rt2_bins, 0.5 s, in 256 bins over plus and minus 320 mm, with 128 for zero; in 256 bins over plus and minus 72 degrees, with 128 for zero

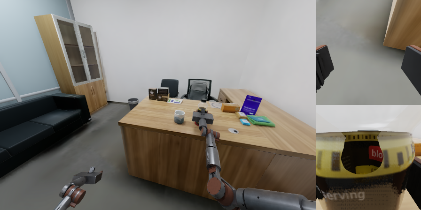R 950 -377 120, 95 -33 0, -33 -95 -1, 72. L 666 466 -247, 75 2 -67, 0 -100 -4, 72. Base. Camera 139 2 550, 91 0 -41, 0 -100 0

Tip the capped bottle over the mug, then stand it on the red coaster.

0 121 130 129 128 128 128 0 128 128 128 128 128 128 1 128 128 128
